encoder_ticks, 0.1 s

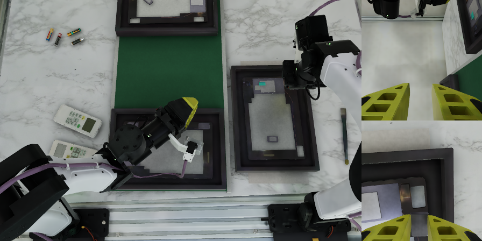R joints 6 97 67 -46 7 7, 352 -301 71, 24 -12 -96, -9 -99 10, 15. L joints -50 94 22 70 0 91, 259 -20 161, 63 -78 -3, -1 3 -100, 19. Camera -1 -2 856, 30 2 -95, -2 -100 -3
2112,3149,2808,1521,2133,2130,15,1477,3116,2299,2844,2047,3082,19

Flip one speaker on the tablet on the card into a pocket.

2112,3149,2761,1629,2143,2090,9,1476,3095,2300,2824,2045,3085,20
